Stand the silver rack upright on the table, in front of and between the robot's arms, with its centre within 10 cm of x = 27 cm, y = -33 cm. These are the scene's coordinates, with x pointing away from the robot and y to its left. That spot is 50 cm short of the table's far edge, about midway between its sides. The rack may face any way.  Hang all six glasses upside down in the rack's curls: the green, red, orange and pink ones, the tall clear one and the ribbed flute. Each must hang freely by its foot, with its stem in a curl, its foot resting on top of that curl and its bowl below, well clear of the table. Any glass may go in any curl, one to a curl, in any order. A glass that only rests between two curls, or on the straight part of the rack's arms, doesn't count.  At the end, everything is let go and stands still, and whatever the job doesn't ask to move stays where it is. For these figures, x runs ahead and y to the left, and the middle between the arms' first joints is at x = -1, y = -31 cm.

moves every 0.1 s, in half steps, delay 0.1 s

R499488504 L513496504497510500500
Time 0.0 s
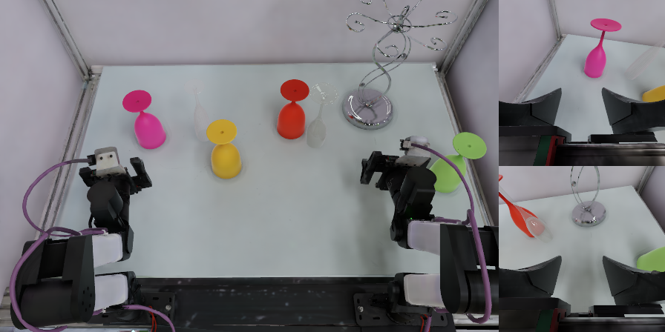C559 R576715383497525597599516499085 L413710381482512598598495519084

R497474511 L528492509496520501500
R493434524503502500500 L564476521489546503500
R487390544510504499500 L593454534487570504500
R484346561511506497500 L619436543484592507500
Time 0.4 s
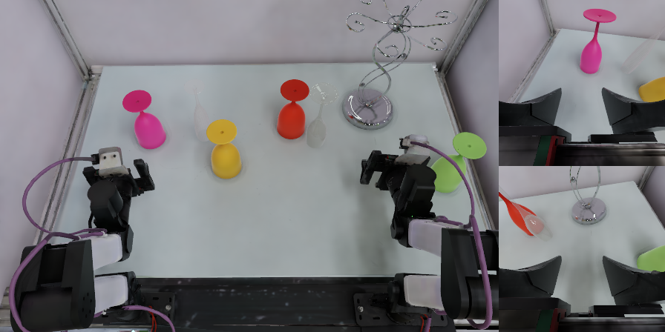C559 R575711385496526596599515500085 L419710382496518598600495505084

R486336562508508497500 L633438537479604510500
R490344558500510497500 L639456523472610514500
R490356552496512499500 L641466512469614517500
R490362549490512499500 L644472503473616518500
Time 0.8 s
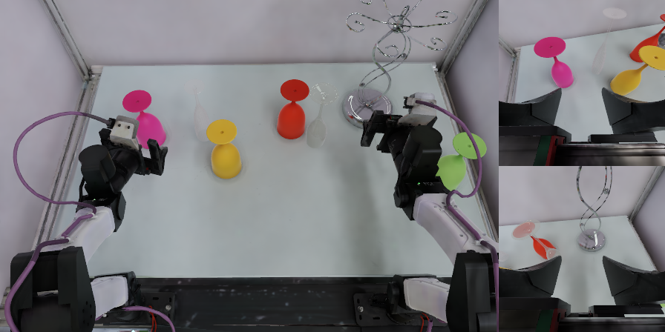C559 R572682396498517599599513499085 L436698390538526589592499461084

R490364549489514497500 L643470493476618518500
R491370551486514497500 L639466486482618516500
R493374547486514494500 L629460482486616514500
R504390561490518493500 L613464475490606510500
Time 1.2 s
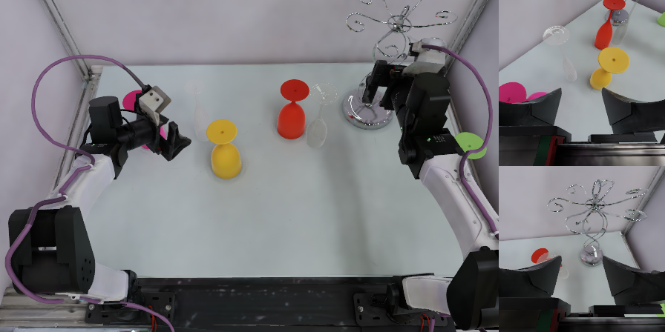C559 R569657406503517599599512495085 L455692395574539555559501419084

R515402575494520494500 L598470468490598507500
R537432602496526493500 L572480459492576503500
R551452622496530493500 L551484458492558500500
R563470623496532493500 L530488453492536497500
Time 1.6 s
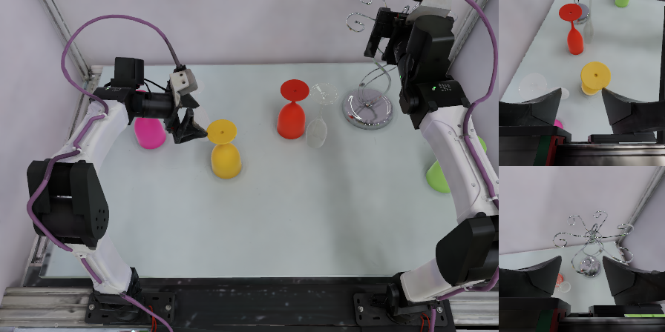C559 R570642419510516598599510488085 L467689396586544525526503404084

R570480616497532492500 L518484462494522494500
R571486591499530493500 L511482472496514493500
R562484571499526493500 L510480482497510492500
R547484544499520496500 L510478487499508490500
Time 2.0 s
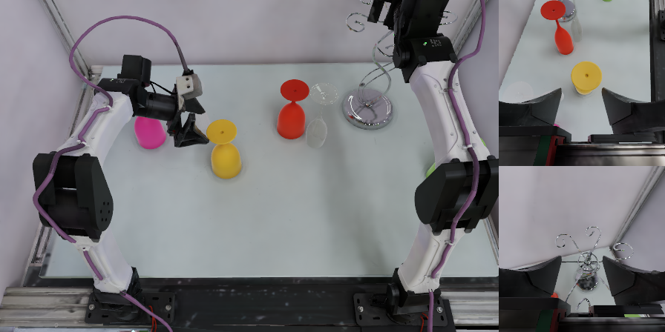C559 R578641439524517596596508475085 L468690392587547515517500402084

R535484527499514496500 L510476490499508490500
R525490509499510496500 L508478494500506492500
R518490501500508497500 L507486496500504494500
R516490499500506497500 L504498496
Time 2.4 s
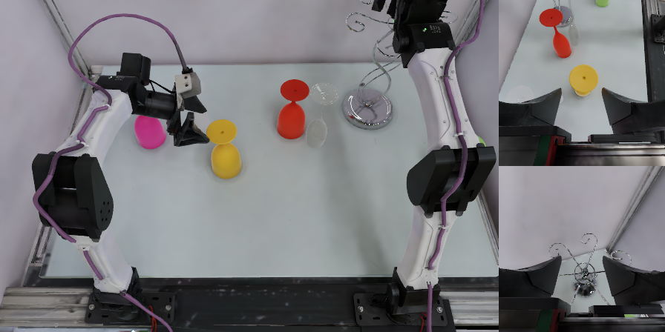C559 R582640444529518594595507470085 L469687391589544513514500401084

R513488499
R511488500 L500504500
R511488500 L499504501
R511488500 L499506501
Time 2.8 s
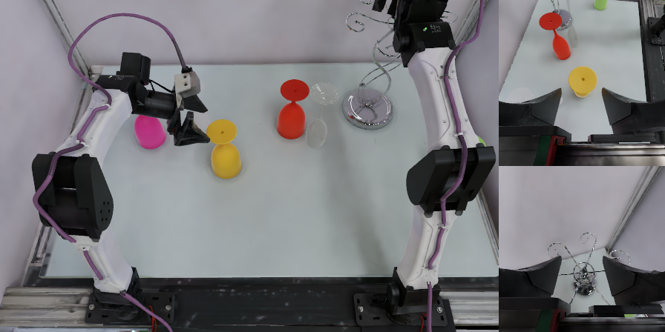C559 R582640444530518594595507469085 L470687391590543512514499401084

R508494500 L497504500
R506498500 L500504500
hold
hold
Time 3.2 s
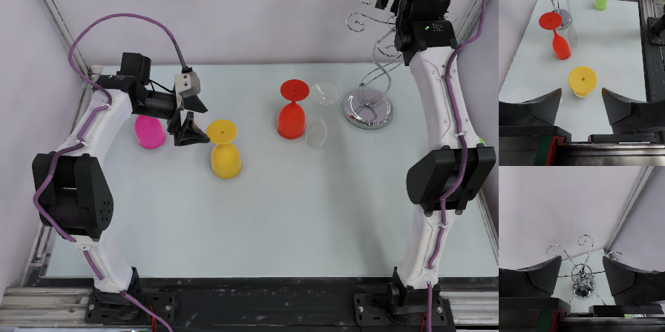C559 R583639444532517593594506467085 L470687391590543512514499401084

L497504500
L497504500
R496508499500498500460 L507512499
R493514499500496500460 L517520497
R493532499500496500470 L527534499
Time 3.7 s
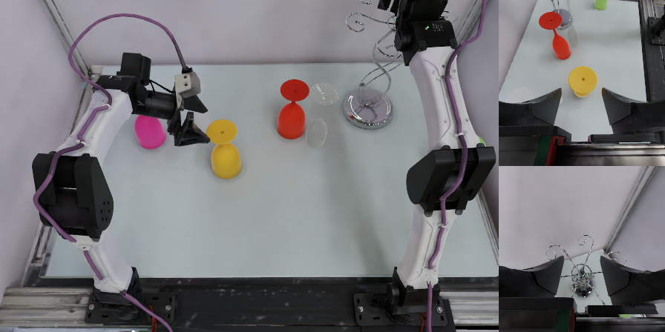C559 R583640444532517593594506467061 L470688391590543512513499401084

R494544497 L535540501
R494526494506496500500 L538536510
R494490489513496501500 L537532517507496501500
R494458483518496501500 L530522521507494501500
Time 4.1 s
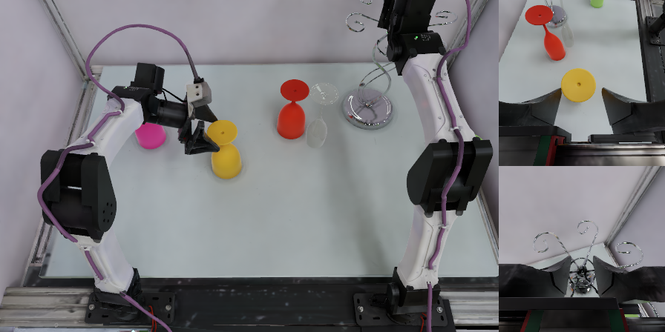C559 R583653446532523592594503467045 L476694389590542509511496401084

R494458483516496501500 L523518520506494503500
R494458483513496501500 L510514518504492504500
R496458484510496501500 L501512516503494503500
R496458484510496501500 L497512511501494504500
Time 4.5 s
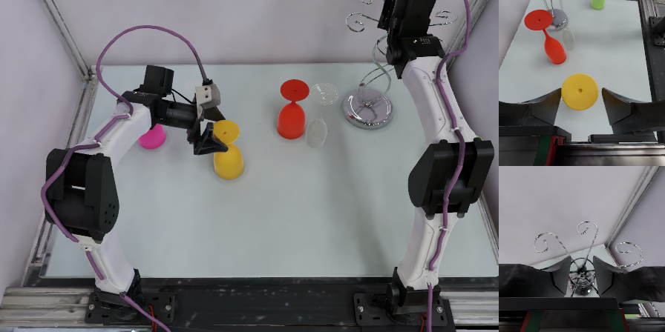C559 R583653446532521592594504467045 L480695390591541510511498401084

R496458484510496501500 L496512510501494504500
R496462484510498501500 L497512508501494504500
R497470489510498501500 L496512510500494506500
R496486496 L496508507
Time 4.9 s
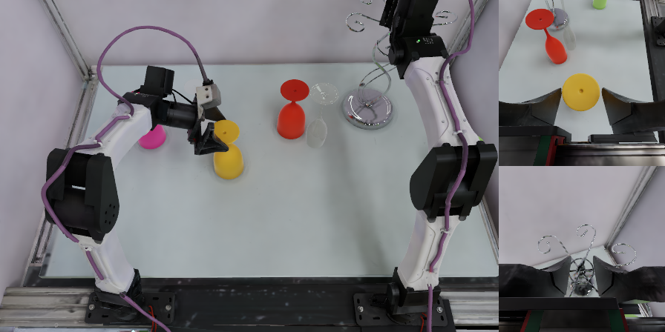C559 R583648444531518593594505467045 L480696391590542511513499401084

R497504503 L497504506
R497516508 L499500504
R499520507
R499518507
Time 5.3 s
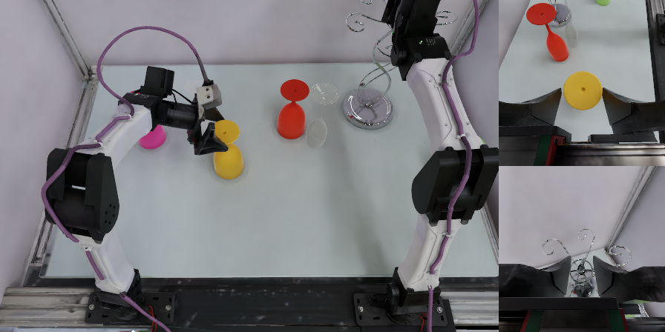C559 R583645443531515594595506468045 L479697391589544513515499401084

R500518506
R500516506
R500514506
R500512506
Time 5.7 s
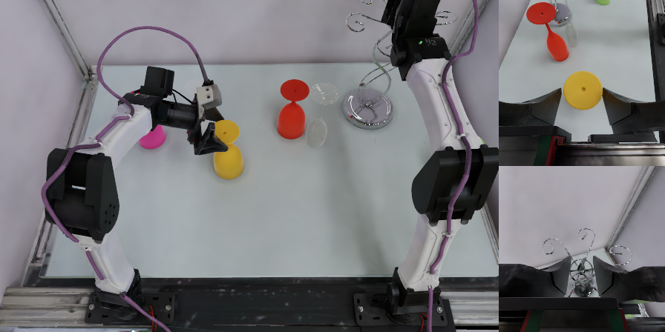C559 R583646443530515594595506468045 L479697392589544513515499401084

R500512506
R500512506
R499510504
R500506503
hold
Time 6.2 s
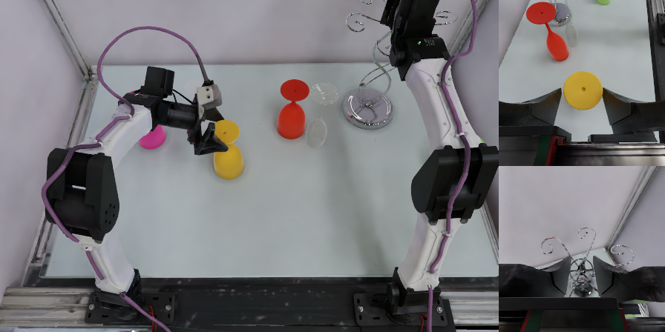C559 R583647443530516594595506468045 L479697391589544513515499401084

hold
hold
hold
hold
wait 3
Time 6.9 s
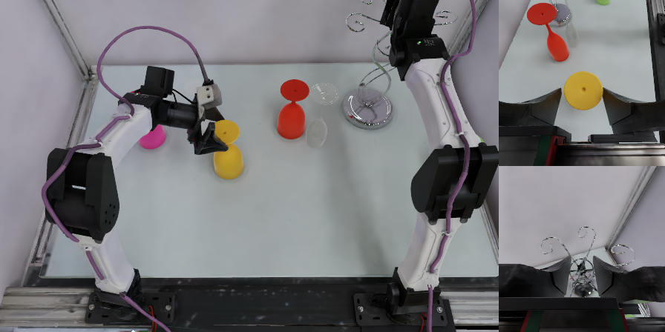C559 R583648444530517594595506468045 L479697392589544513515499401084

hold
hold
R501496499500500500460
R500498500500500500460
R501498499500500500467
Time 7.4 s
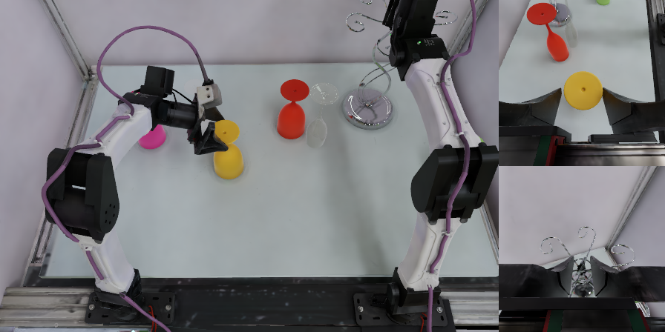C559 R583648444531517594595506468021 L479697392589544513515499401084

R499498499500500500493
hold
hold
hold
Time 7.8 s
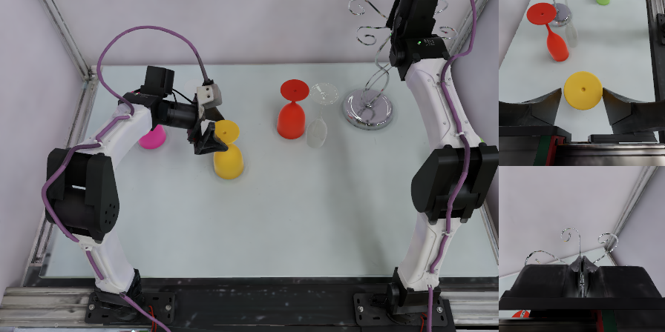C559 R583648444531517594595505468004 L479697392589544513515499401084

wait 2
R499476499507500501497
R500454497514500503497
R500430494523500503497
R501404493531500503497
R499384490534500503497
R499364487534500503497
R492348460538498504497
R486338438542498503497
R482336408542496503497
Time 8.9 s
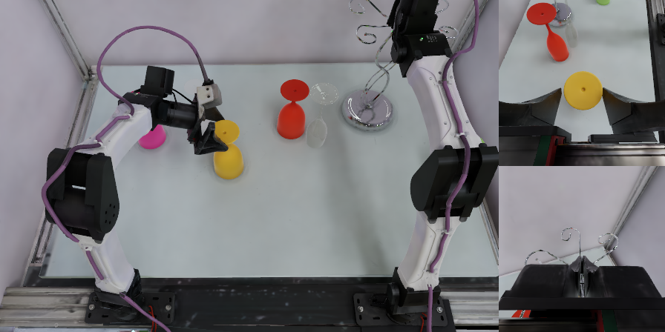C559 R583647443531519593595505468004 L479697392589544513515499401084

R476324380541496504497
R471314357542494503497
R471312346544494504497
R469324344544492504497
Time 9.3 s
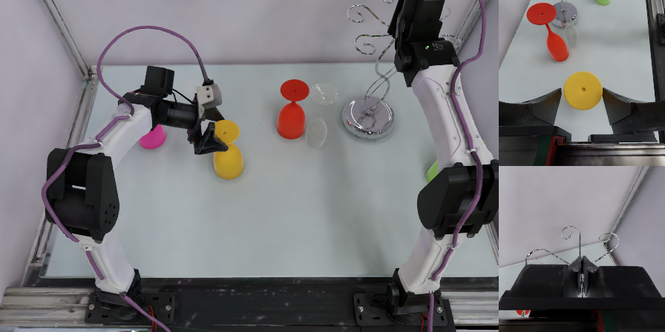C559 R580643431528522594596504471004 L479697392589544513515499401084

R469338347541490504497
R465356357540486506497
R458370364537484506497
R444380370537476506497
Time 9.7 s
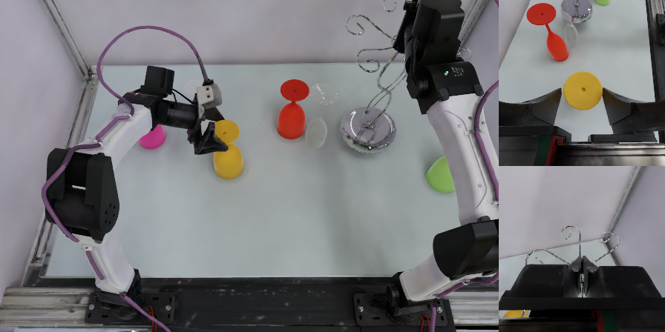C559 R575634410522520595597505476004 L479697392589544513515499401084

R431388377535472507497
R420392385537466509497
R413396392537462509497
R404402404537456511497
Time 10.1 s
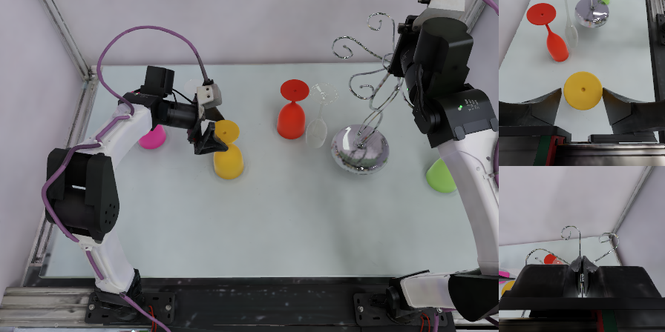C559 R563630391507520598600505492004 L479697391589544513515499401084

R400406411538454513497
R393412418537450514497
R387414423537448514497
R383412428538444518497
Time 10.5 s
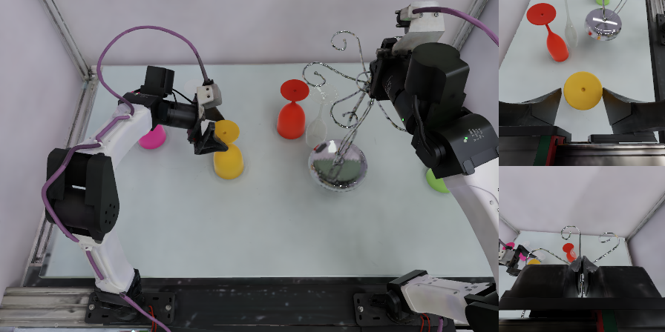C559 R548629381486520597599506513004 L479697391589544513515499401084

R381410432540442520497
R380410433542440523497
R377402436545438526497
R373396443545436526497
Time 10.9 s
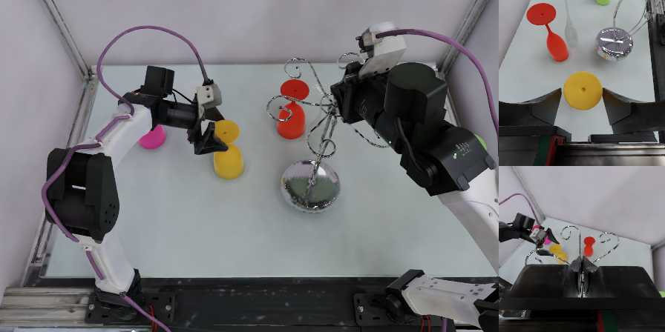C559 R527635370456523587590507544004 L479697391589544513514499401084

R371388447544434527497
R383388450544436530497
R390398455544438530497
R412410460544448530497
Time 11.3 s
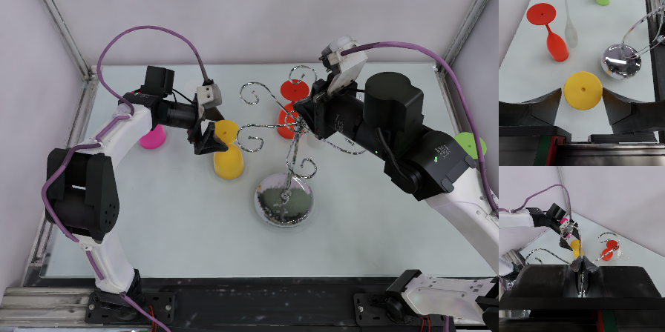C559 R513636364435522573575508565004 L479697391589544513514499401084

R431418465544456530497
R462428479544472533497
R486432489545486534497
R499428493544494533497
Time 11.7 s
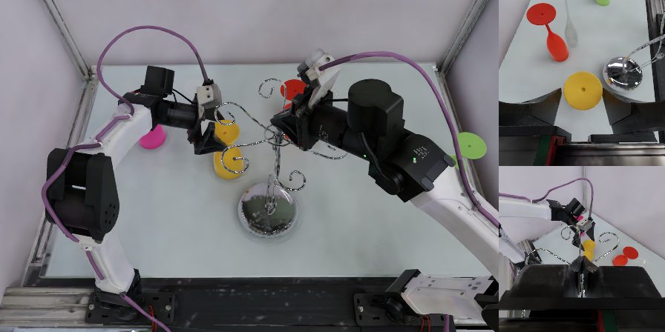C559 R503645361422522559562510578004 L479697391589544513514499401084

R509412492541498533497
R509398492540498531497
R507402496537498528497
R503428500530498521497
